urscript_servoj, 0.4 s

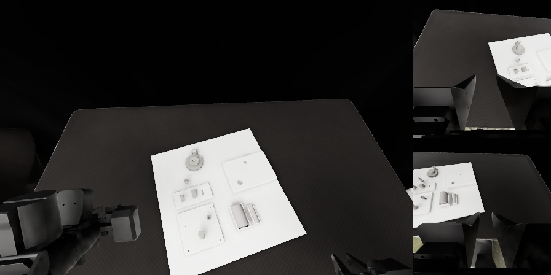R joints 10 53 36 -28 4 4, 281 -210 144, 72 6 -70, 9 -100 0, 23. L joints 7 78 59 -33 3 -1, 362 289 160, 61 3 -79, 11 -99 4, 39. Camera 273 48 605, 55 5 -84, 3 -100 -3
servoj([0.1800, 0.9261, 0.6349, -0.4844, 0.0697, 0.0674]) # right
rq_move(188) # right
servoj([0.1303, 1.3645, 1.0371, -0.5829, 0.0466, -0.0130]) # left
rq_move(140) # left

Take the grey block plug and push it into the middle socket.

rq_move(186) # right
servoj([0.1721, 1.2569, 0.9251, -0.5123, 0.0520, 0.0571]) # left
rq_move(136) # left
